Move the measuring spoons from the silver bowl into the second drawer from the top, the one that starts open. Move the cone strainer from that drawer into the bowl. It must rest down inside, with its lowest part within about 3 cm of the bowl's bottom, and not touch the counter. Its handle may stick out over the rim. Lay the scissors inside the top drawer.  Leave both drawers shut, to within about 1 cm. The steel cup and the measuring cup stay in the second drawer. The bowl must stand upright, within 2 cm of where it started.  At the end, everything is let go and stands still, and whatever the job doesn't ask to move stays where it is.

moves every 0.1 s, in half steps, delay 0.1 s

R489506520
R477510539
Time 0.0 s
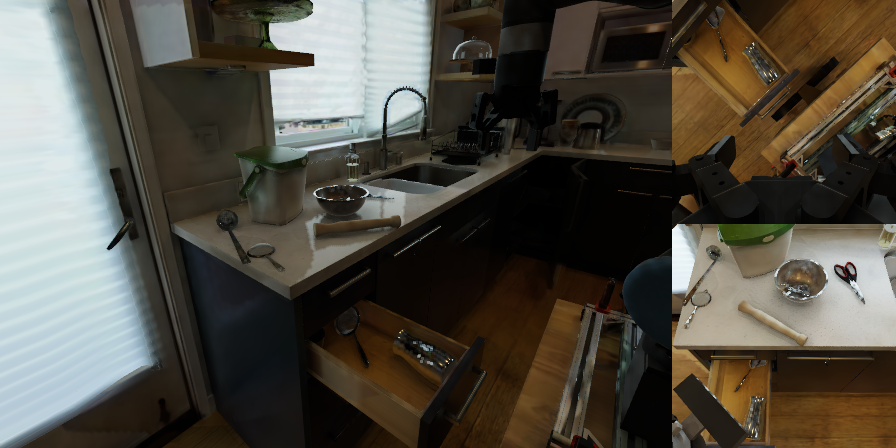C521 R578529401502600499600498509085

R456520573504502500500
R437528604
R418538634506502502494
R404544659506502502494
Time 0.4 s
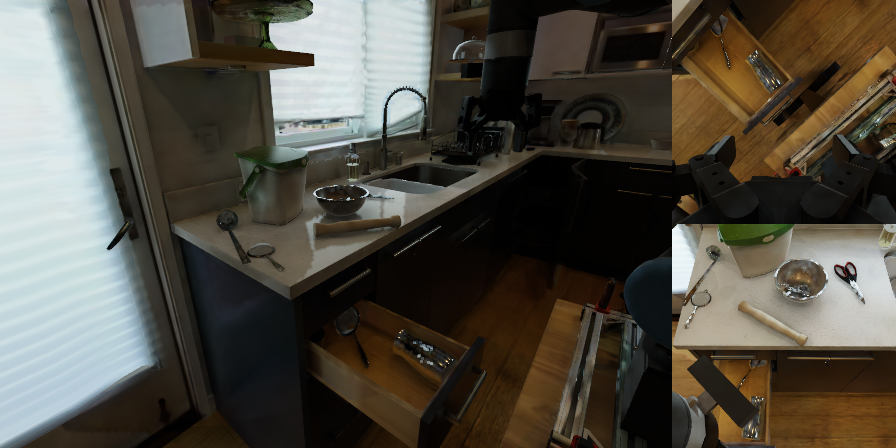C521 R575530407502600500600498509085

R395550673508502502491
R389552683508502502490
R387554687508504500492
R385556689508504500494
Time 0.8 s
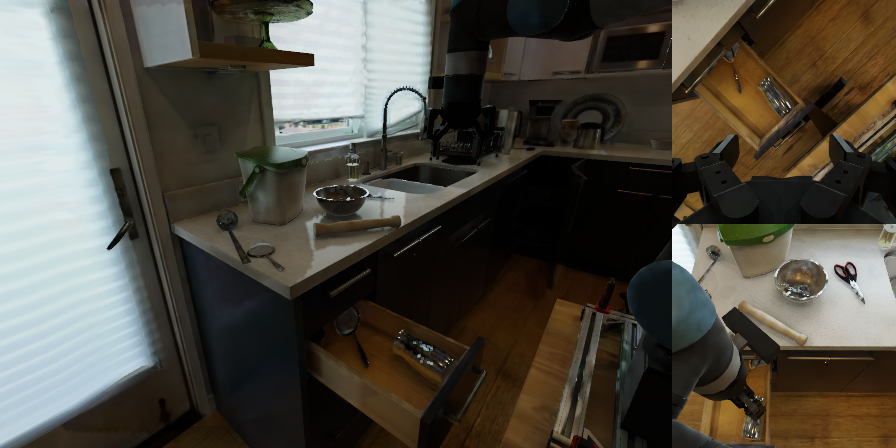C521 R561536429501600503600499508078

R385556691508504500493
R383556691508502500494
R383556691508502502493
R383558691508502502494
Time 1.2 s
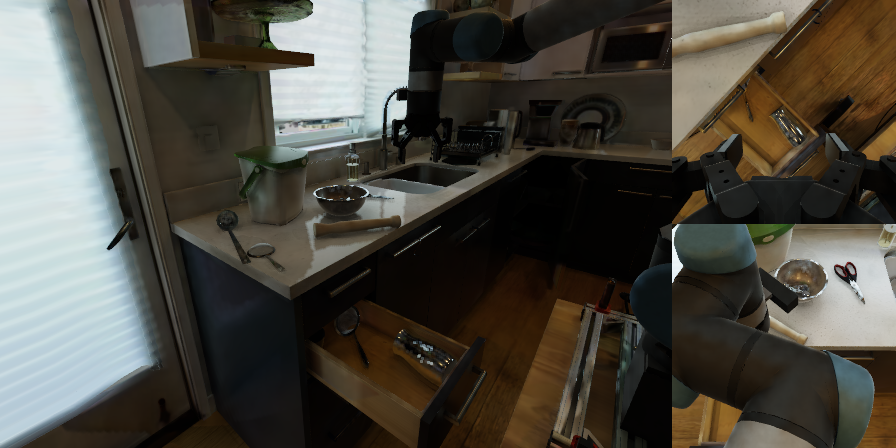C521 R548542452501600507600499506072

R383558691508502502493
R385558691508504502494
R385558689508504500493
R385558689508504500494
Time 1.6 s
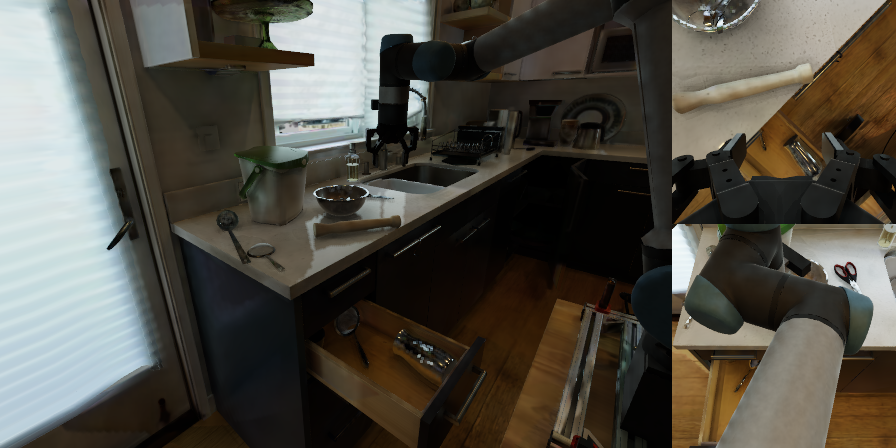C521 R534548476500599510600499505066

R385558689508502500493
R385558687508502500494
R391556675506502500494
R398552663506502500495
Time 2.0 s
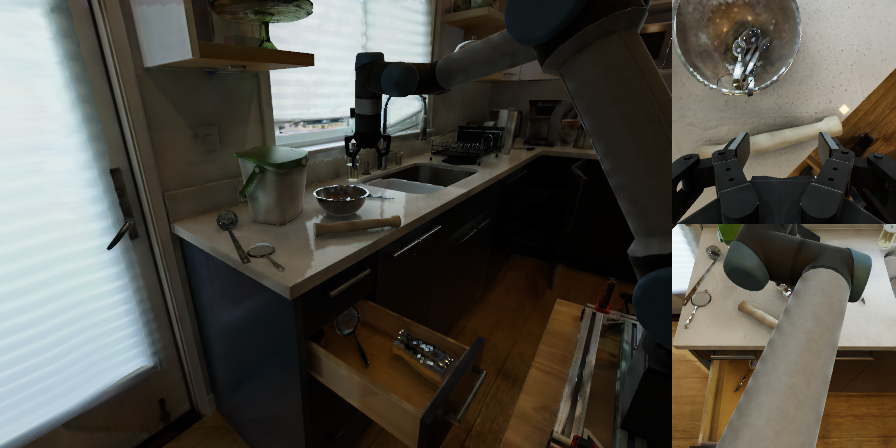C521 R520554499500599514600500504060

R416546636504502500495
R429540612
R452530573
R469522545
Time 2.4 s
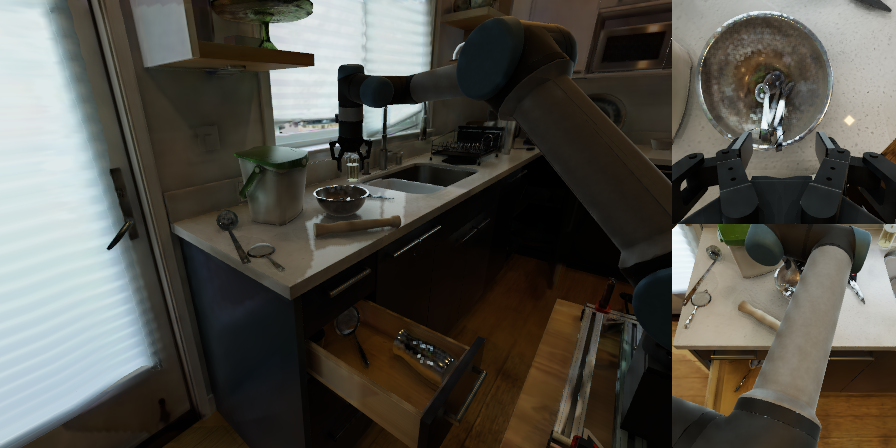C521 R509559517500599517600500503056

R485514520
R492510508
R496508502
R498508498
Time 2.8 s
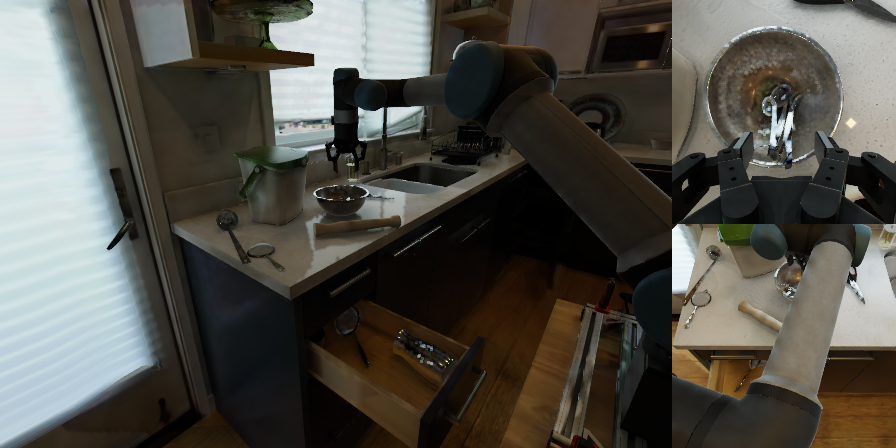C521 R506561521500599517600500503055

R498508498
R500506498
hold
hold
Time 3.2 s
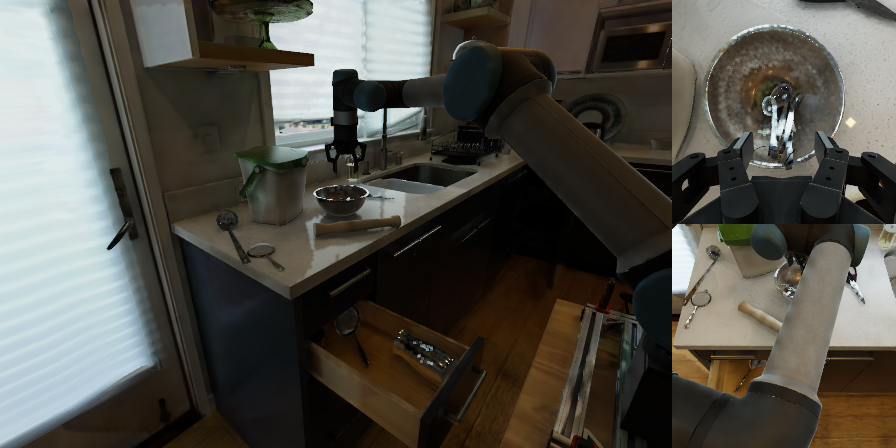C521 R506562521500599517600500503055

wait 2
R500518500498502500500
R498534502494502500500
R496564504486504500500
R494590508480506501500
R496606508480506501500
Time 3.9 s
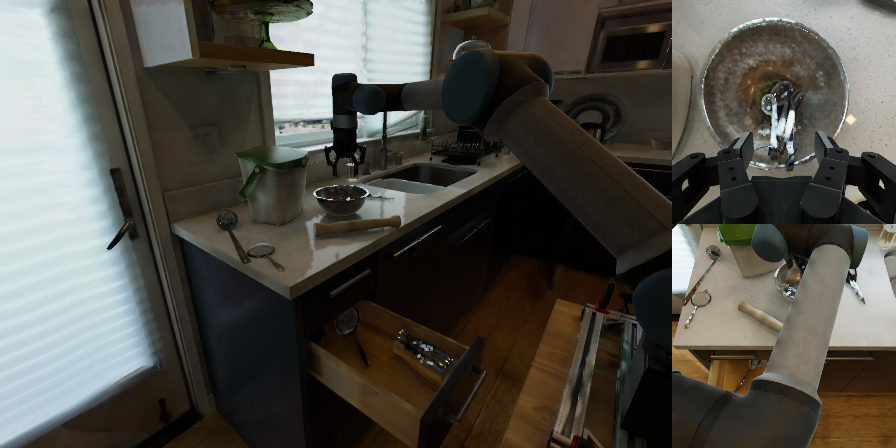C521 R506566521500599514600499502055

R498612510482506500500
R500604508488504500500
R502592506492502500500
R504576506
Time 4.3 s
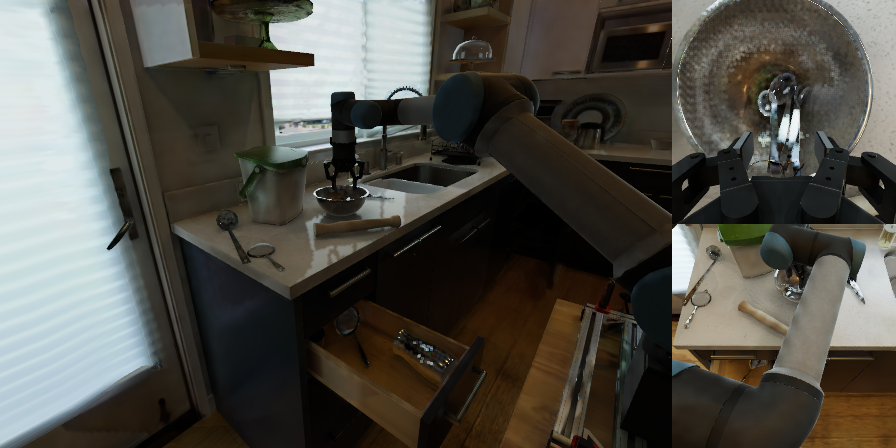C521 R505577522501600507600499500055

R504564506
R504546506
R504530506
R504518504
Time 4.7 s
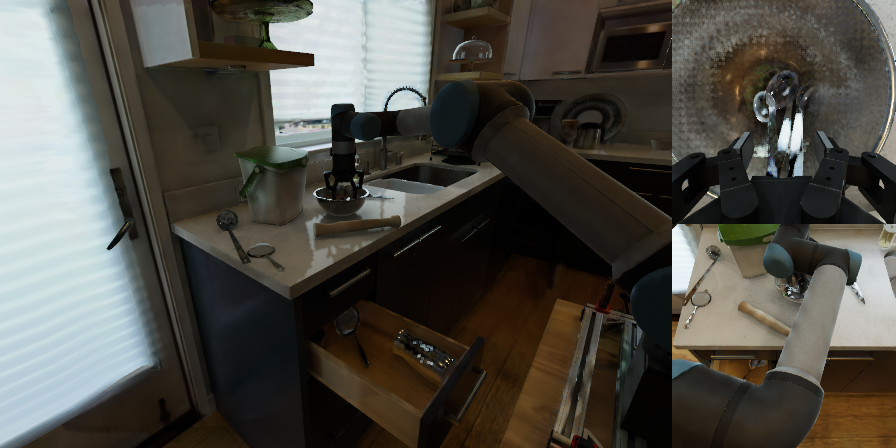C521 R505586522501600505600499500055

R504510504
R504506504
R504502504
R504500504
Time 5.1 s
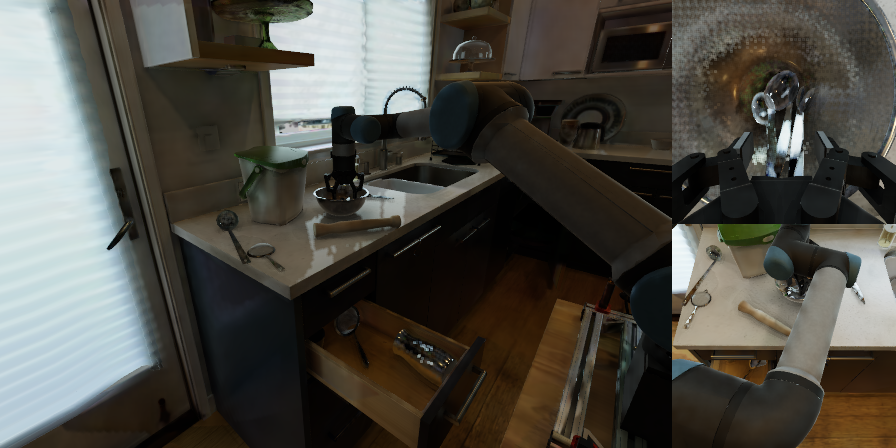C521 R505588522501600505600499500055

hold
hold
hold
hold
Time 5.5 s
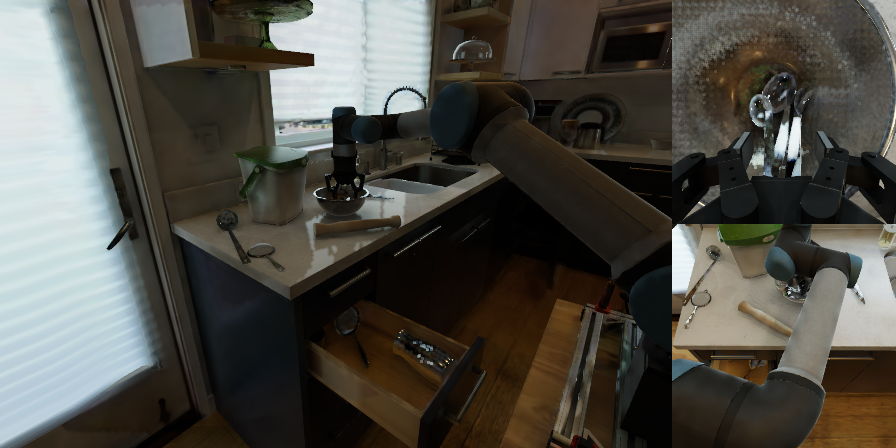C521 R506588522500600505600500500055

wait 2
R498498498500500500460
R498498498500500500460
R498498498500500500460
hold
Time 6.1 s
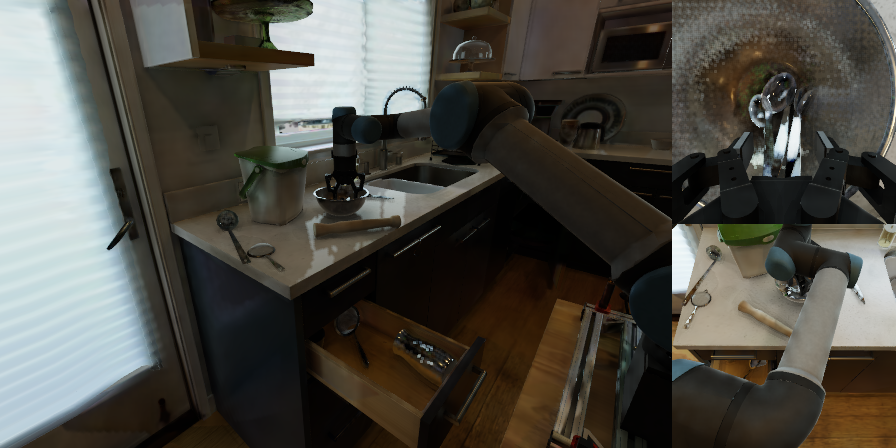C521 R506588522500600505600500500055

R498498500502500500460
R498498500502500500471
R498500500502500500471
R498500498500500500471
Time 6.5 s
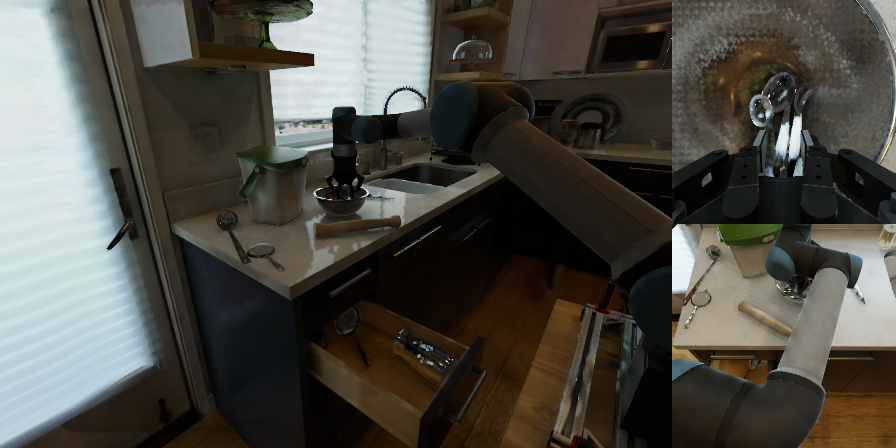C521 R506588522500600505600500500029

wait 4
R500480500
R500460500
R500430500
R500404500
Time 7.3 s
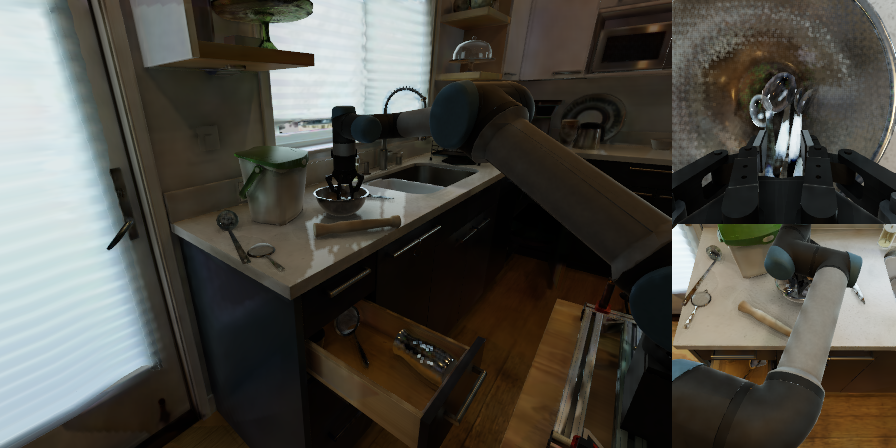C521 R506587522501600505600499500029

R504368490502498502490
R509340478504494504490
R528356431510482508490
R547380387514468512490
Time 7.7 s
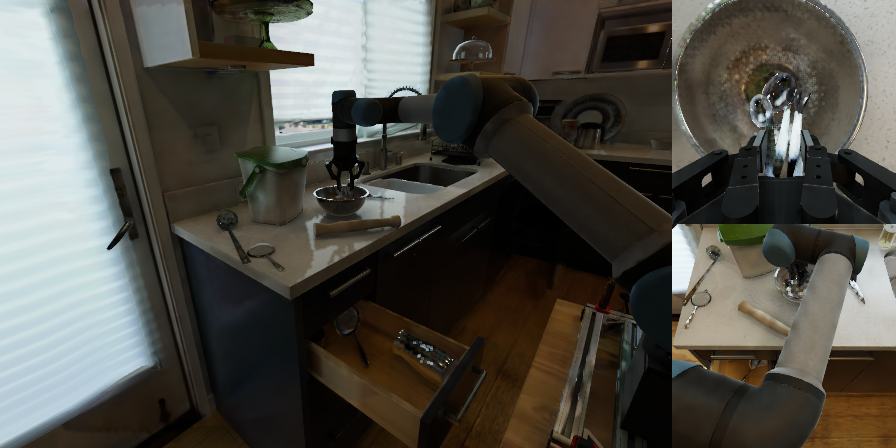C521 R506574521500600505600500500029

R564424348518458515490
R575462320520450517490
R583490302522448517490
R588506295522446517490
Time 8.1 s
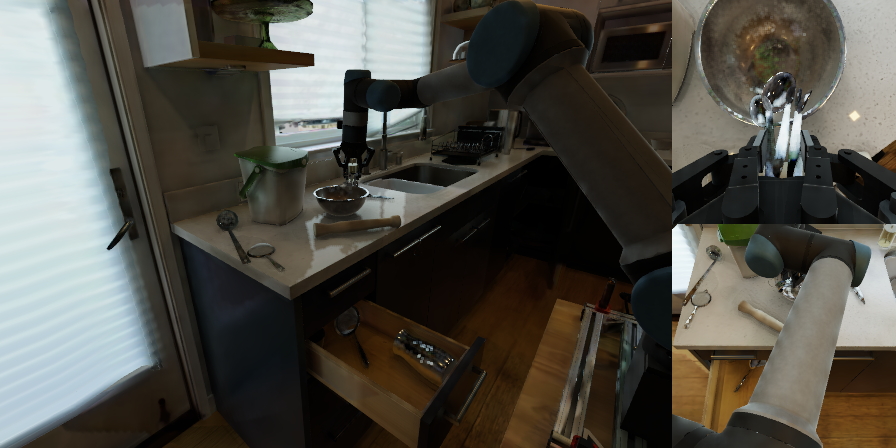C521 R512563505494599511599505516029

R590514291525446519490
R590518293525444519490
R590520293525444519490
R590520293525444519490
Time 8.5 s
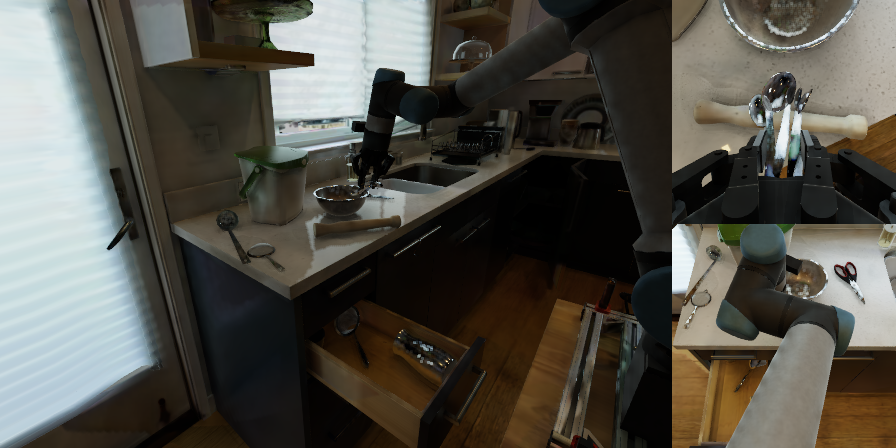C521 R522564480483597518592509539029

R588524295525444519490
R588528295525444519490
R582542298525444519490
R579554302525444519490
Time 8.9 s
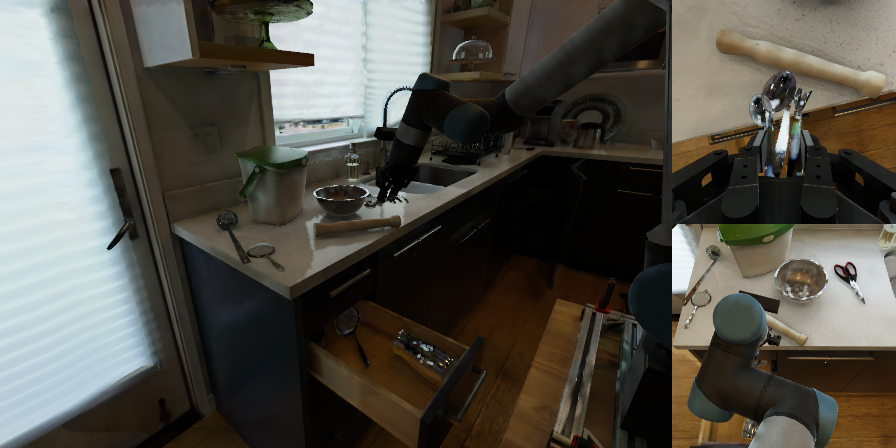C521 R531567458472594521581511558029

R569580310525446519490
R561602318522446517490
R546630339522450517490
R534650355520454515490
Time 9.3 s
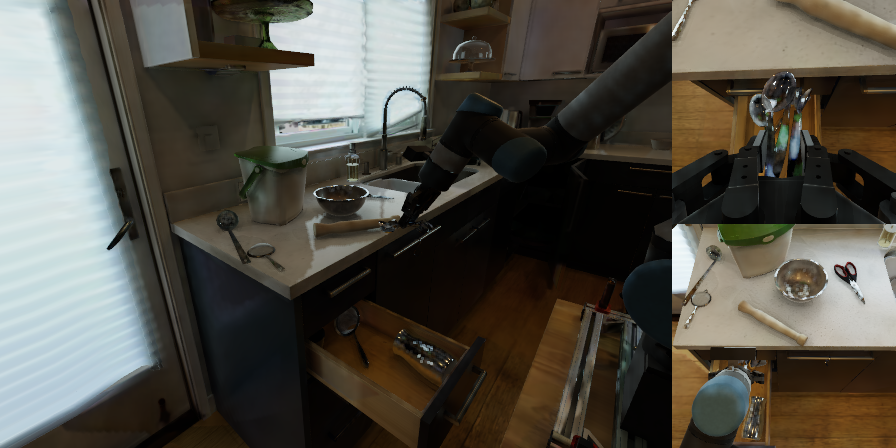C521 R541577432458588522562510578029

R517672381518460513490
R505688402516464512490
R494698424512470510490
R486706440510474510490
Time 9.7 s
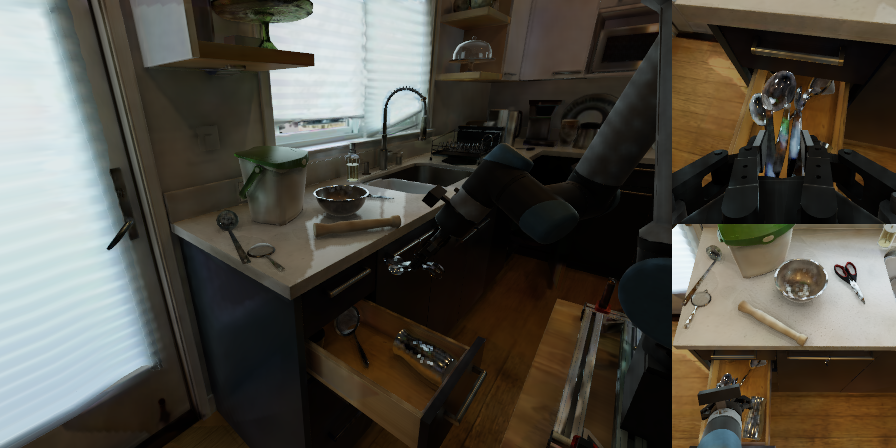C521 R543597416449584520547507588029

R479712451510476508490
R475716457508478508490
R475706461508480508490
R475696465508482508490
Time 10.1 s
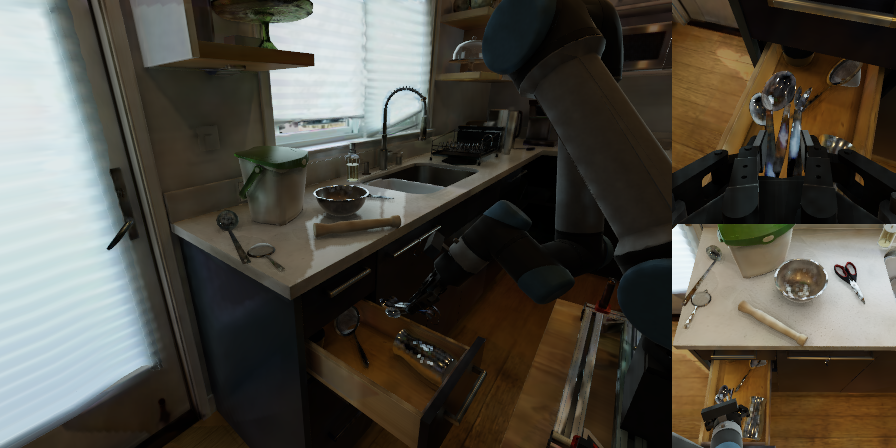C521 R541622410444581518537505593029

R479664471506486506490
R483636476506488504490
R488594482504492502490
R492558490502494502490
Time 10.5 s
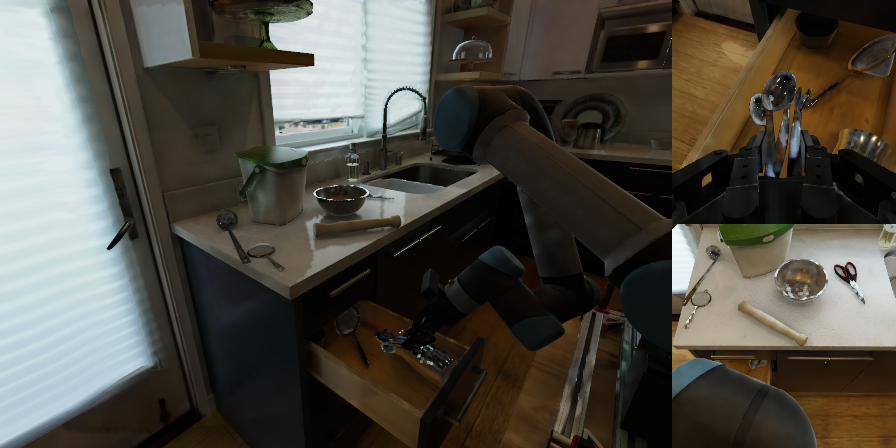C521 R539642407441579517531503595029

R496532494
R498516498
R498510500
R498506502
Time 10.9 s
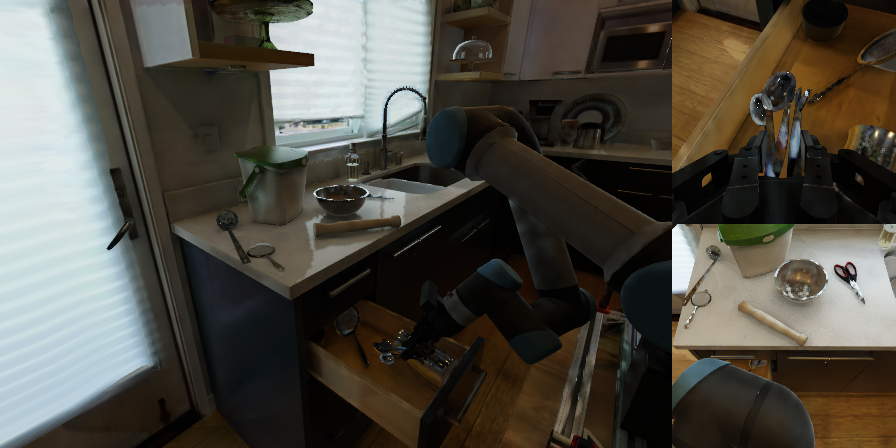C521 R538647406441579516530503595029

R500504502
hold
hold
hold
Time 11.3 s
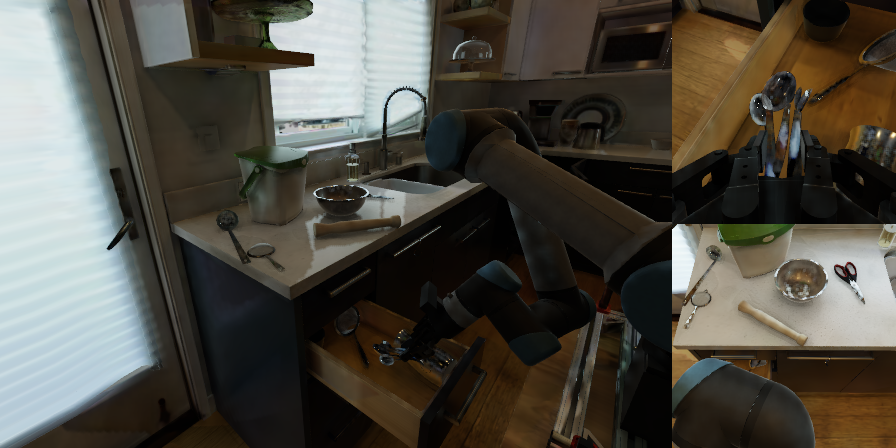C521 R538648405440579516529503596029

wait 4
R486514506
R472530511
R449558519
R429582526
R417598528
